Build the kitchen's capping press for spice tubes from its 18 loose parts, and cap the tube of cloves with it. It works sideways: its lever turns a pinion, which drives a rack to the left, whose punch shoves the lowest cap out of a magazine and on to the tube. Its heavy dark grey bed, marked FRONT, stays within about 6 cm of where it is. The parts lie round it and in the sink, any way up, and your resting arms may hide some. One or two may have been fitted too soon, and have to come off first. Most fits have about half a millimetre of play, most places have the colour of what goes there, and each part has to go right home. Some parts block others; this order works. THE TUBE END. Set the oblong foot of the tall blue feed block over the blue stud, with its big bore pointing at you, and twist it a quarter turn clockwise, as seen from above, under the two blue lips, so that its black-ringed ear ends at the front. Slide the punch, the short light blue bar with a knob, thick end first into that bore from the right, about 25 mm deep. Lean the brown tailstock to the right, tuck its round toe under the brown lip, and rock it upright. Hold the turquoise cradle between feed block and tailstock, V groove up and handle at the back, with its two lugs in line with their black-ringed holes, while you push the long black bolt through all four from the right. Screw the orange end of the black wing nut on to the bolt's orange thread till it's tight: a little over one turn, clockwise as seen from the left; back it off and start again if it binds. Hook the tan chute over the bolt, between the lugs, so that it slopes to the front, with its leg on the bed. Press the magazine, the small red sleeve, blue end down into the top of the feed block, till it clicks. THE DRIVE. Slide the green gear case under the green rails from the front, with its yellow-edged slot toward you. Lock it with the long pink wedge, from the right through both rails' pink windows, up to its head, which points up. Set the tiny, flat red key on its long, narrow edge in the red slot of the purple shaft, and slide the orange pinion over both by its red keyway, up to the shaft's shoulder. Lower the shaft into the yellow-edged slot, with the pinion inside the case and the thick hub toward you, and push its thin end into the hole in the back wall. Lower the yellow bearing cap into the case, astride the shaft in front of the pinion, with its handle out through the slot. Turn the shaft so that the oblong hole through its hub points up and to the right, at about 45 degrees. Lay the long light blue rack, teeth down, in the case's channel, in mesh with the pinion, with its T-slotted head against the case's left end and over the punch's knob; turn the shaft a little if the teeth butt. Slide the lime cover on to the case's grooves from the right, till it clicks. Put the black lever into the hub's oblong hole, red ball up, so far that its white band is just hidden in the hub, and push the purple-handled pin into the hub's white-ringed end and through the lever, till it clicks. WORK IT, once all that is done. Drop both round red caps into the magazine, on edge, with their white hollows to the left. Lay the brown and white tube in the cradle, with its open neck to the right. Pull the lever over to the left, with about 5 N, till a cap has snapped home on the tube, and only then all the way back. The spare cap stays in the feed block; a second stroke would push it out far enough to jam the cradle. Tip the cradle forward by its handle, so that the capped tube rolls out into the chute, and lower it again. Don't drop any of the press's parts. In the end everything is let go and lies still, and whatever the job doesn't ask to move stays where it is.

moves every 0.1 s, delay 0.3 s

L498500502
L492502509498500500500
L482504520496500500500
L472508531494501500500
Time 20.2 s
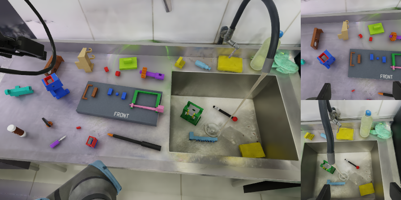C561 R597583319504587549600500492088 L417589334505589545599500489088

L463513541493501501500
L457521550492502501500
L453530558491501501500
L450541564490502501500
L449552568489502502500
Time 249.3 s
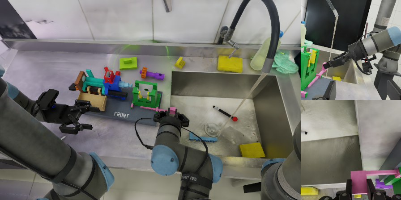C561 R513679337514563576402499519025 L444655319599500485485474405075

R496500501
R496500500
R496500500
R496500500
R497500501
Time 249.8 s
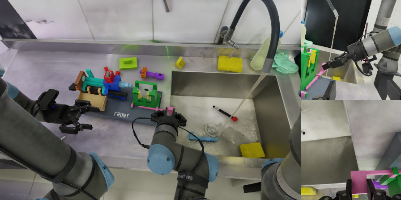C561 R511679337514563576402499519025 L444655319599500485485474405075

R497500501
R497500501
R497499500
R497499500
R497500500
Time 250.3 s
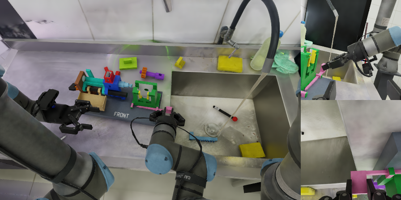C561 R510679338514563576402499519025 L444655319599500485485474405075

R496500501
R496500501
R496499501
R497499500
R498499500
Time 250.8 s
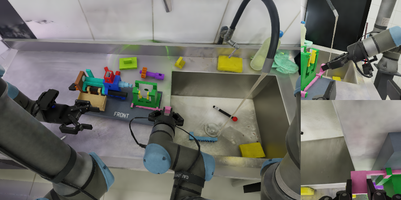C561 R509679338514563576402499519025 L444655319599500485485474405075

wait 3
R497500501
R494500501
R493500501
R494500501
R495500501
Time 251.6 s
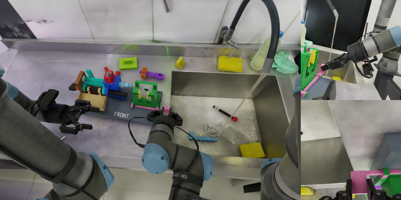C561 R507679338514563576402499519025 L444655319599500485485474405075

R495500501
R495500501501500500490
R496500501
R496500501
R497500501
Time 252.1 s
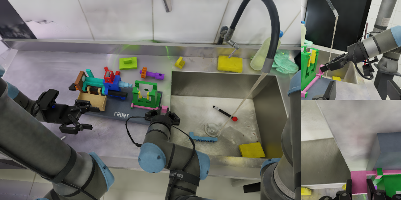C561 R505679338514563576402499519025 L444655319599500485485474405075

R496500501
R496500500
R496500500
R497500500
R497500501
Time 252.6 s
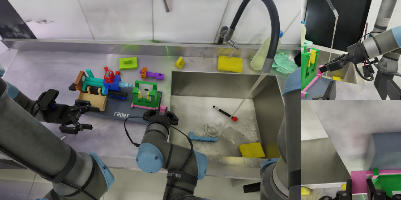C561 R504679339514563577402499519025 L444655319599500485485474405075

R497500501
R496500501
R497500501
R497500501
R497500501
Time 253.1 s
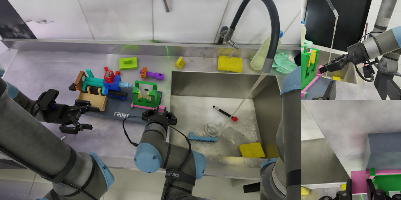C561 R503679339514563577402499519025 L444655319599500485485474405075

R497500501
R498500500
hold
hold
hold
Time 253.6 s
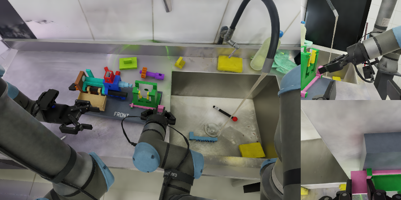C561 R502679339514563577402499519025 L444655319599500485485474405075

hold
R499500500501500501514
R499500500500500501508
R499500500500500501508
hold
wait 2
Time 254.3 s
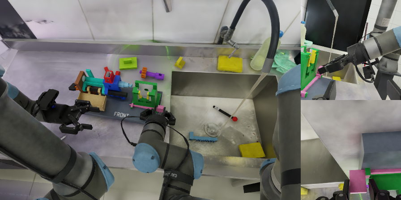C561 R501679339514563577402498519034 L444655319599500485485474405075

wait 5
R499497497
R499494493
R497491489
R497490487
R497490488
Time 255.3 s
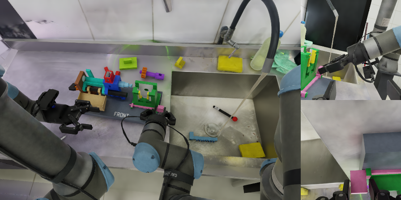C561 R501678339514563577402498519033 L444655319599500485485474405075

R498491489
R498492490
R498495494
R499497497
hold
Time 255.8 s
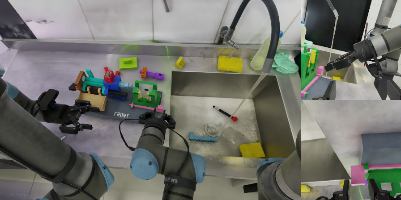C561 R500674333514563577402498519033 L444655319599500485485474405075

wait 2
R506495502499502500500
R525482506496506503500
R550466509492512506500
R572454507489516510500
R581453500489518510500
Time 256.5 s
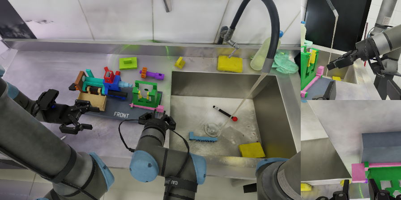C561 R503672333515564575402498522033 L444655319599500485485474405075

R575460494491516510500
R553475492494511506500
R525489495497505503500
R507498498
hold
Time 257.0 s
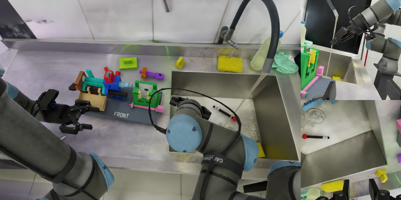C561 R534653333522577561411490545033 L444655319599500485485474405075

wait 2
R497501501499501502500
R491503505496506505500
R482507510493512511500
R473512518490519516500
R465517525487525520500
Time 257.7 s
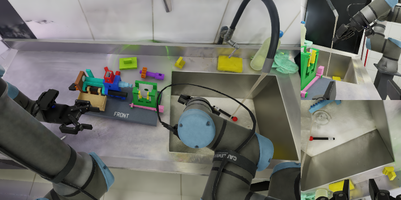C561 R536653333522578559412489547033 L444655319599500485485474405075

R459521535485530523500
R457524545483534525500
R458528554483535527500
R462530562483536527500
R468532566484536526500
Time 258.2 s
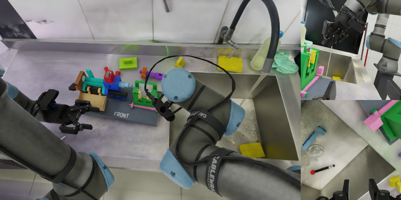C561 R522659343514592537439479576033 L444655319599500485485474405075

R476532568484534524500
R484530565486530521500
R492526557488525518500
R497520544491519514500
R500513528494512509500
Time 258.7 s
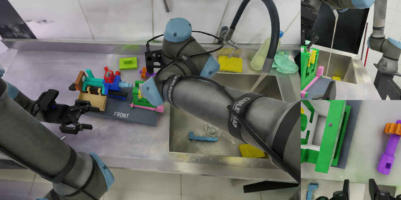C561 R506674374484598510502490600033 L444655319599500485485474405075

R500507512497505504500
R500503503
hold
hold
hold
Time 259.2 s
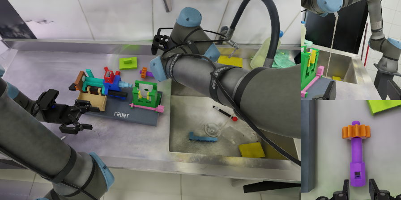C561 R505679386472596505520501598033 L444655319599500485485474405075

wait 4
R499506500500500500507
R497511501500500500507
R495516501501500500506
R495516500
R495515500
R497512500
R497511500
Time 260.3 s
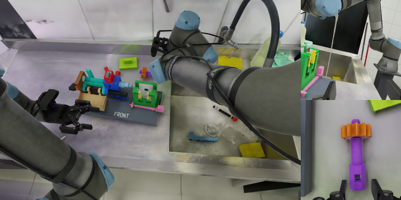C561 R504684387472596506520500598040 L444655319599500485485474405075

R497510500
R497508499
R498505499
R499503499
R499504500
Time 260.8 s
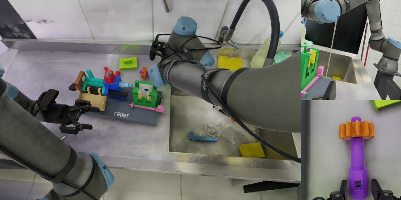C561 R503688387472596506520500598040 L444655319599500485485474405075

R499503499500500500460
R499502499500500500460
R499500500500500500463
R500500499500500500471
R500500499500500500471
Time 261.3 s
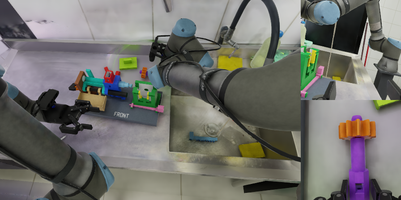C561 R503690387473596506520500598033 L444655319599500485485474405075

R500500499500500500471
hold
hold
hold
hold
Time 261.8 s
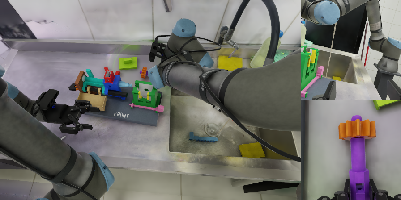C561 R503690387472596506520500598029 L444655319599500485485474405075

R500496499
R500492499
R500486500
R499481502
R499483502
R499486501
R499487501
R499489501
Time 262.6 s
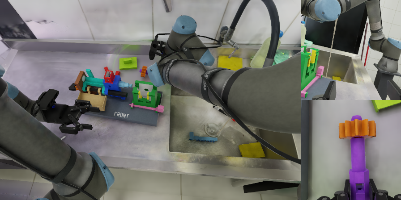C561 R503686387473596505520501598029 L444655319599500485485474405075

R499493501
R499497501
R499497501
R500497501
R500498500
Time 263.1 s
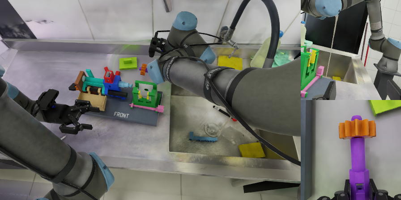C561 R503683387473596505520500598029 L444655319599500485485474405075

hold
hold
hold
hold
R495487493499500499490
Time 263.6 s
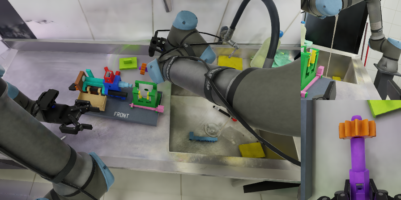C561 R503682387473596506520500598029 L444655319599500485485474405075

R482455475498499497490
R471416450498499495490
R469393430499498493490
R479398426499498493490
R489429444499498495490
R496467473
R499492493
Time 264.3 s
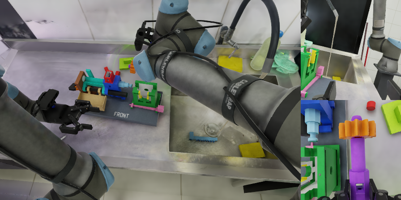C561 R493649365480598503518501598029 L444655319599500485485474405075

hold
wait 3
R492505487
R475519455500500498490
R459534414500499496490
R457544388501499495490
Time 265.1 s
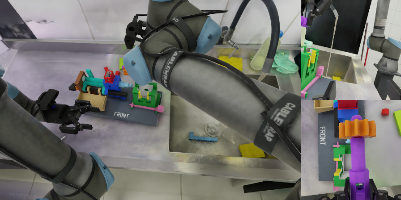C561 R491641357482598502518501598029 L444655319599500485485474405075

R469542391501499496490
R484531421
R495515463
R499504491
hold
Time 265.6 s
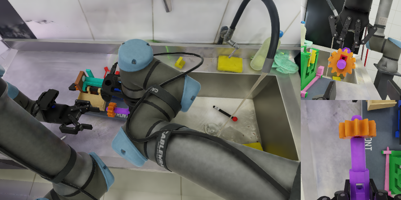C561 R476657316488599503517499599029 L444655319599500485485474405075

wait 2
L506501499503500499500
L511502498505500498500
L513503497505500498500
L513502497503500499500
L514502497502500499500
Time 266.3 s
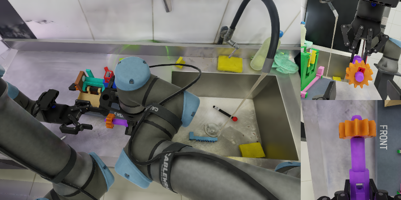C561 R476658314487599503517499599029 L446655318599500485485477404075

L517501497503501499500
L517501497503501499500
L513501498
L512500498
L513500498
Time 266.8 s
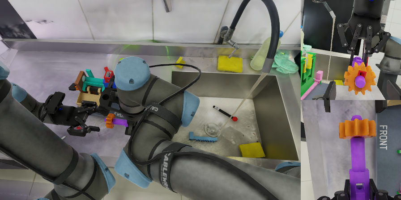C561 R476658314487599503517499599029 L452656317599498484484481403075

L512500498
L508500499
L504500499
L504500499
L503500499500500500460
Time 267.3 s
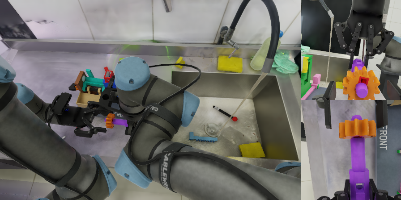C561 R476658314487599503517499599029 L457656317599498484484482403075

L502500500500500500460
L501500500500500500460
L500500500500500500460
L500500499500500500460
L500500499500500500460
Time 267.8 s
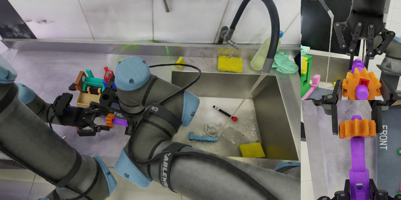C561 R476658314487599503517499599029 L458656316599498484484482403053

L500500500500500500460
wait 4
L498500500
L496500500
L493500501
L490500501
L489501502
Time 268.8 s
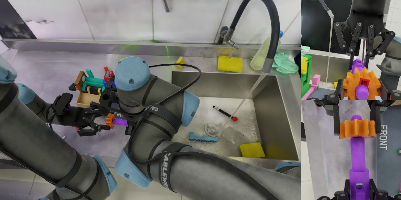C561 R476658314487599503517499599029 L457656316599498484484482403053

L489501502
L490501502
L491500502
L492500501
L493500501
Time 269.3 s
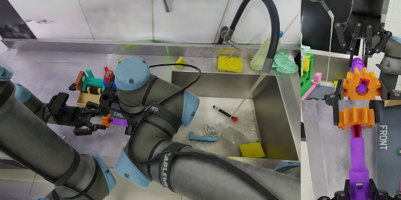C561 R476658314487599503517499599029 L453656317599498484484482403053

L493500501
L494500502
L495500502
L495500501
L495500501
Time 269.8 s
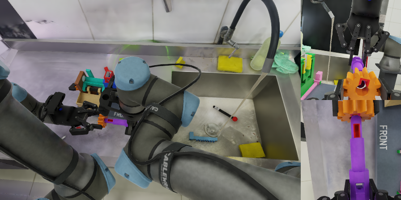C561 R476658314487599503517499599029 L450656317599498484484482403053

L496501501
L497501501
L497501501
L496500501
L496500501
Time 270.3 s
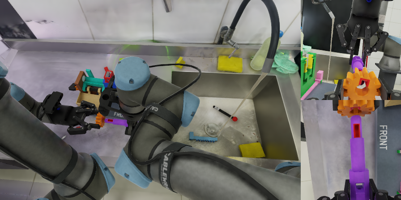C561 R476658314487599503517499599029 L448656318599498484484482403053

L496500501
L497500501
L497500501
L497500500
L496501501
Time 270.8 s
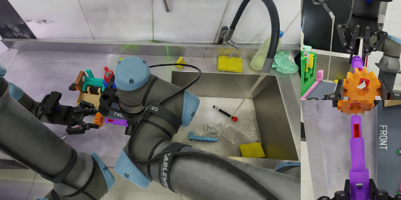C561 R476658314487599503517499599029 L447656318599498484484482403053

L497501501
L497500501
hold
hold
hold
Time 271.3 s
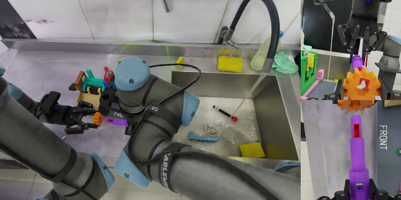C561 R476658314487599503517499599029 L446656318599498484484482403053

hold
L495504500506502503490
L481513497519509510490
L458525497536519521490
L432532503548530531490
L408528515552537537490
L391514528550541540490
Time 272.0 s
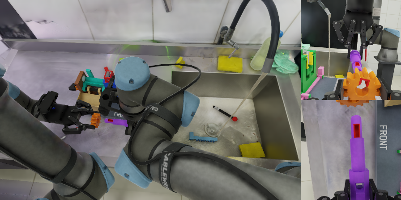C561 R476658314487599503517499599029 L439660317596513476476500403053

L388495536542539539490
L402481537532532535490
L434480527519521524490
L470488513509510511490
L493497503502503502490
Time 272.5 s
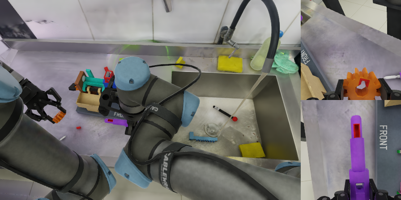C561 R476658314487599503517499599029 L394665329547582466418525448053

hold
hold
hold
hold
L500502501501501501490
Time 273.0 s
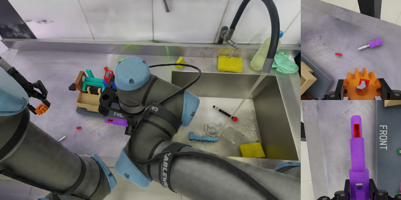C561 R476658314487599503517499599029 L386662332536588469412521457053

L499509503504505502490
L498519505508510503490
L497528506512516504490
L497532507515521505490
L497534508516524507490
L499533508517526508490
L500531507516526509490
L501527505515526509490
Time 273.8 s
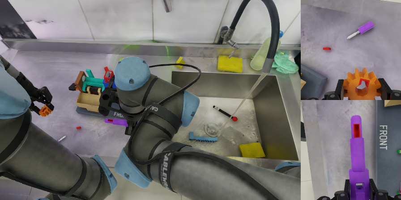C561 R476658314487599503517499599029 L385674335523595479403520485053

L501522504512524509490
L502516502510521509490
L503510501508517507490
L503506500505511505490
L502502500502505502490
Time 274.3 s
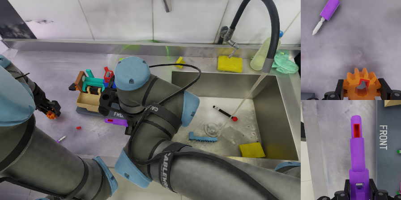C561 R476658314487599503517499599029 L385685338506600494403507522053

hold
hold
hold
hold
L500501500
